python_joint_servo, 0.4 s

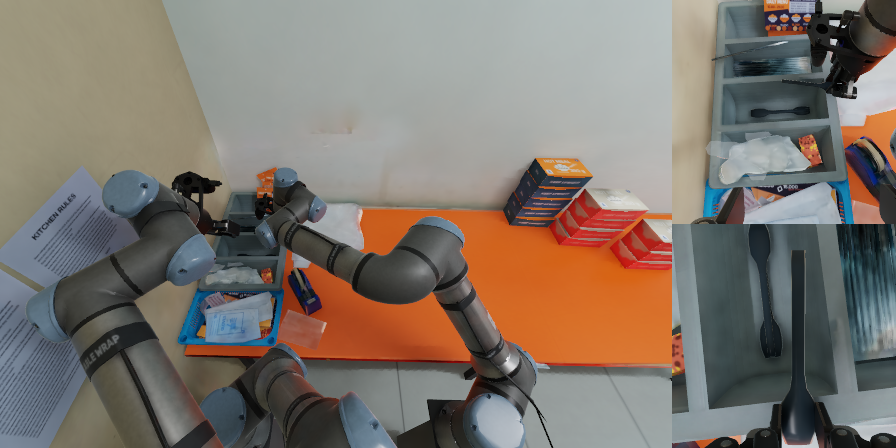R joints -39 -136 -59 -67 96 -34, 598 269 117, 1 17 -98, 100 -8 0, 26. L joints -45 -54 -111 -86 70 42, 374 361 409, 46 -3 -89, -2 -100 2, 88. Camera -80 46 975, 66 1 -75, 2 -100 0
right.servo_j([-0.675, -2.375, -1.025, -1.174, 1.671, -0.598])
right.gripper.move(0.026)
left.servo_j([-0.793, -0.940, -1.939, -1.504, 1.226, 0.736])
left.gripper.move(0.088)

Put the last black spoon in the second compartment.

right.servo_j([-0.613, -2.464, -0.885, -1.210, 1.683, -0.630])
right.gripper.move(0.000)
